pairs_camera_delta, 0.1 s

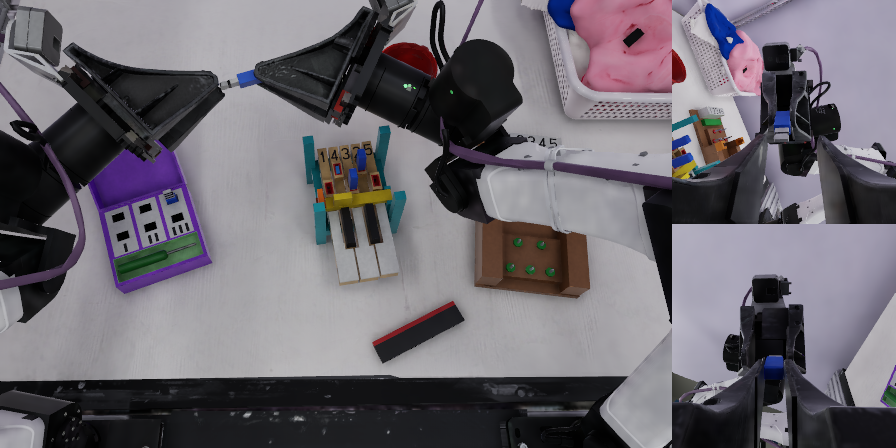R -63 -149 511, -90 -42 -8, -12 7 99, 14. L -125 -129 494, 70 -70 12, 12 -4 -99, 38. Camera 699, 1 -40 -92

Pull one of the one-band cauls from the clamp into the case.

R: grip=-14 | L: position x=+6 y=-1 z=+7 rotation rx=-1.1 ry=-0.7 rz=-0.6 grip=+1
